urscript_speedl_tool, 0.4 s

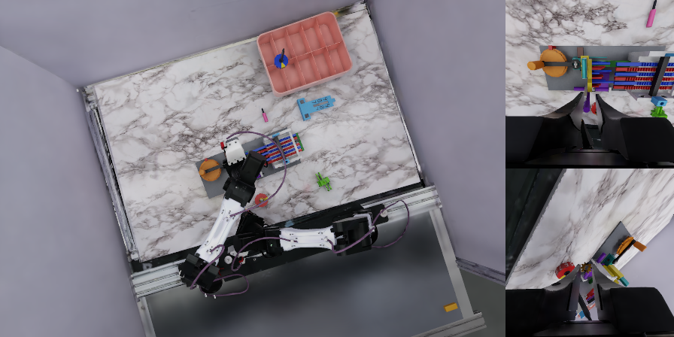R -29 1397 -92, -47 85 25, -76 -53 37, 22. L -45 1318 65, -19 87 46, 92 -1 38, 22. Camera 1462, 0 100 5, 100 0 0

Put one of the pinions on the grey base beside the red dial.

speedl(in_tool([-0.105, -0.168, -0.091, 0.87, 0.10, -0.32]), a=5) # right
rq_move(255) # right
speedl(in_tool([0.000, 0.000, 0.000, 0.00, 0.00, 0.00]), a=5) # left
rq_move(192) # left
